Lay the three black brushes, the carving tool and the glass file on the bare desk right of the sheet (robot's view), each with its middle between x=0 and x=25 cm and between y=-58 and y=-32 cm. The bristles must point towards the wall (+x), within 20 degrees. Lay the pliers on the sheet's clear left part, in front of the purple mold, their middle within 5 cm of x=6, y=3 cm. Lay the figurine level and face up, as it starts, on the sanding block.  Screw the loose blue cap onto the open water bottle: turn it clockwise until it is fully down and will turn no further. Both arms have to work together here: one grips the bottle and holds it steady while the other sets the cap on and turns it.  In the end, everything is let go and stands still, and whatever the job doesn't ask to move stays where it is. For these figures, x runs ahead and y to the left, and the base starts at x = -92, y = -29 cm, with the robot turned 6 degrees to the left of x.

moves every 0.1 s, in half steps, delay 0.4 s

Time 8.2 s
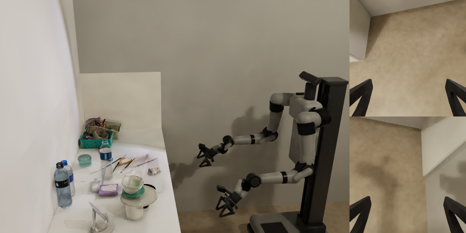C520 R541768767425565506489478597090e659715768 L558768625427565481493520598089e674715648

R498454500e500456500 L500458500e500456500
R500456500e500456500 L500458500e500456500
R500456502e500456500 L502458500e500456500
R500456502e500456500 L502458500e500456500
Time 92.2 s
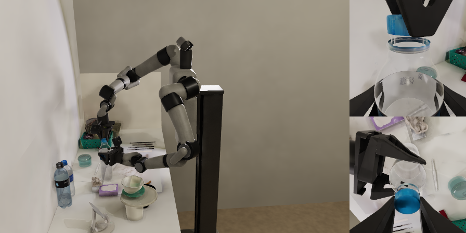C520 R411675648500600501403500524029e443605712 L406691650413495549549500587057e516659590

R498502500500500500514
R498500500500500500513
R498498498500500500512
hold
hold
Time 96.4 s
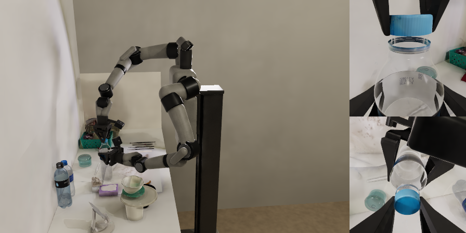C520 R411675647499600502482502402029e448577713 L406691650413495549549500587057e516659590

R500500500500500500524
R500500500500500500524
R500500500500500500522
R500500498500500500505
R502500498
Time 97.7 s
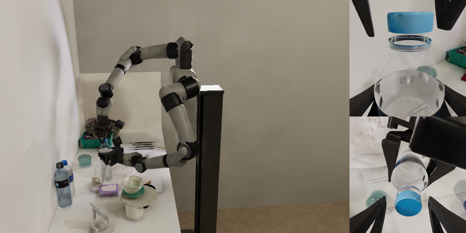C520 R412674648500600503480503402052e448576714 L407693649413497549549500587070e516659590

R480496618495556493500 L560496467
R483496609493552493500 L577508463
R487494579495540495500 L576498457
R491496557496528498500 L568496454e554470468
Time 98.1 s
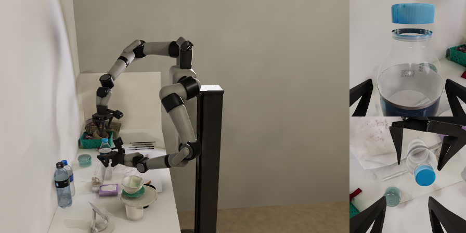C520 R410665658502600500461501408052e453569722 L408692648412496548548500588089e519659589

R497496524498514500500 L555498464e549478482
R500496504 L545498477
R500498496e499504506 L523496491
R501498494e499506506 L503492490
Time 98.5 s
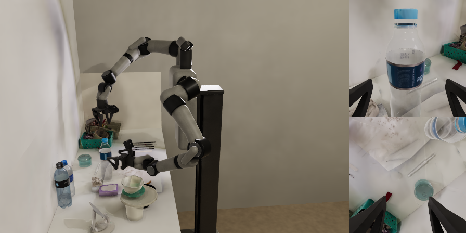C520 R407665678506600496433501425052e460568734 L423692641413496550550501587089e528654582

R500498496 L496490496
R498498502 L495490495
R498496502 L494490497
R498496500 L495490495
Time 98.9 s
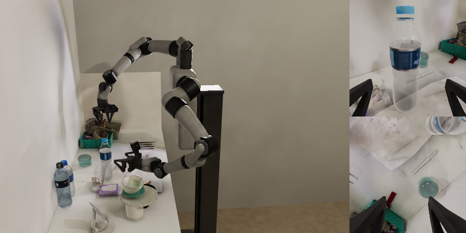C520 R407665680506600495430501428052e461568735 L430694638413498550550501587089e534651580

L496494498
L498494498
L498496500
L498496500
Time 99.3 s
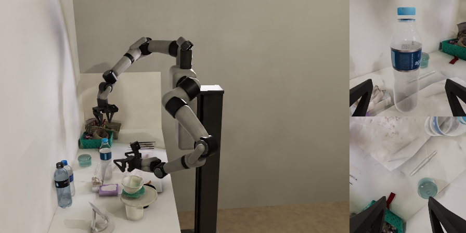C520 R407665680506600494430500428052e461568736 L430693638413497549549501587089e534651580

hold
hold
R482524502496510498471
R465550506494520497471
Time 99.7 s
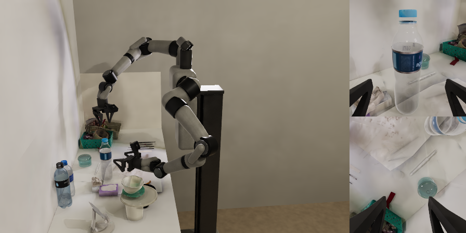C520 R407664680506600495430500428052e461568736 L430693637413496549549501587089e534651580

R446586510493536495482
R443604501489542493500
R447620492487546492500
R457628489489548493500
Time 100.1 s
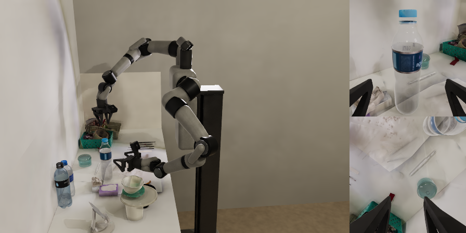C520 R405667680506600493428500431031e459571735 L430693637413496549549501587089e534651580

R480636478489548493500
R498636468487548492500
R514632463487542494500e493610477
R520624464490536497500e501604476
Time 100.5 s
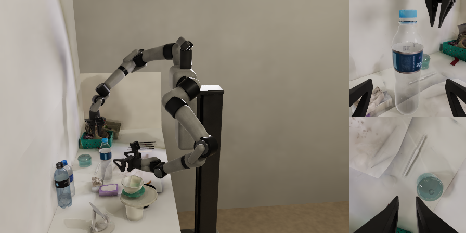C520 R392687682506599485410499456021e452587732 L430693637413496549549501587089e534651580

R518598480494520497500
R512572487496508498500
R497532492
R493506493
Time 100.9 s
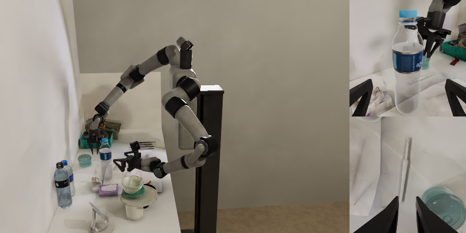C520 R390712677502597476401499487021e448606726 L430693637413496549549501587089e534651580

R495496491
R495494493
R495496495
R494496497
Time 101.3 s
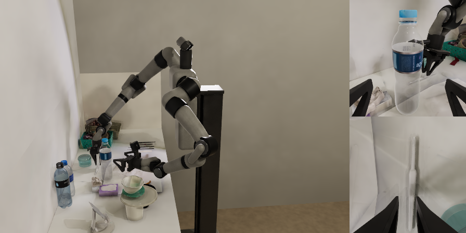C520 R393725676503597475400502494021e449617723 L430693637413496549549501587089e534651580

R496496496
R496496496
R498498498
R498498500
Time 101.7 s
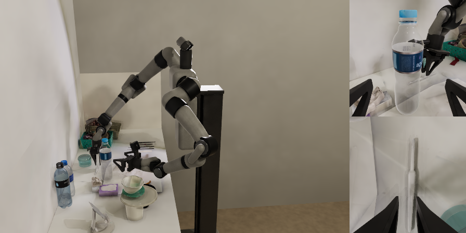C520 R393725676503597474400501494021e449617723 L430693637413496549549501587089e534651580

hold
hold
R498504504502502500500
R495510505502504500500
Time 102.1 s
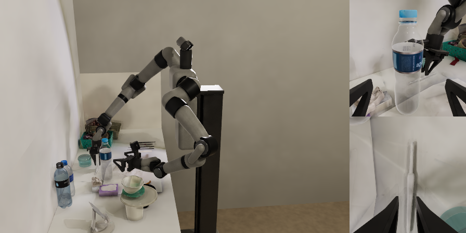C520 R393725675502596474400501493021e448617722 L430693637413496549549501587089e534651580

R495514505502506500500
R500516504
R506520503
R504518502500502500500
R502512500
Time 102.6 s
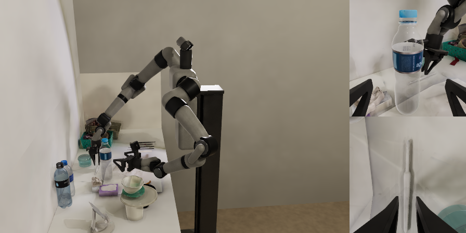C520 R391725675501597474400500495021e448617722 L430693637413496549549501587089e534651580

R502512498
R502510498
R504510498
R504510498
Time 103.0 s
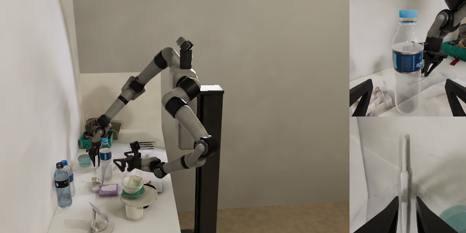C520 R391728676500597475400500497021e448619720 L430693637413496549549501587089e534651580

R504512500
R504510500
R504510498
R504512498
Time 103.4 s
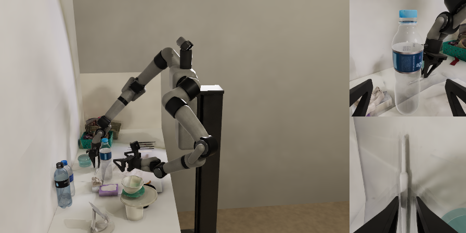C520 R391729676500597475400499497021e448620720 L430693637413496549549501587089e534651580

R500500500
R500500500
hold
hold
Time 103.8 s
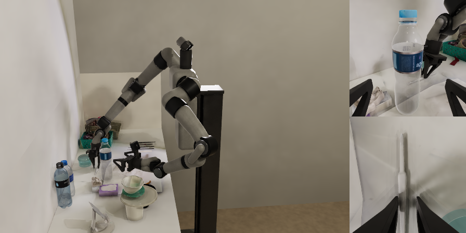C520 R390730676500597474400499497022e448621719 L430693637413496549549501587089e534651580

R502502500500500500478
R502502502500500500478
R502502500500500500491
R504502500500500500495
R504502500500500500495
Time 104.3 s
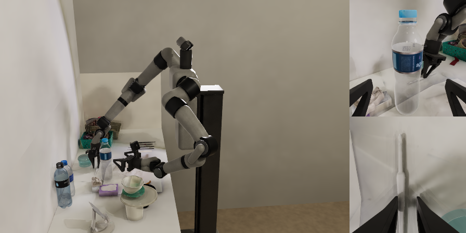C520 R390730676500597474400499497016e448621719 L430693637413496549549501587089e534651580

R502502500500500500495
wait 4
R506494499500512500495
R510486497500524500495
R517488494500546498495
R516492498500562500495
R523498495500564500495
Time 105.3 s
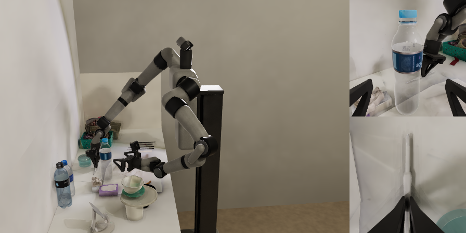C520 R390730676499597474400499498006e449621719 L430693637413496549549501587089e534651580

R525500495500562498495
R519504496500548498495
R515506496498534498495
R508504499500516498495
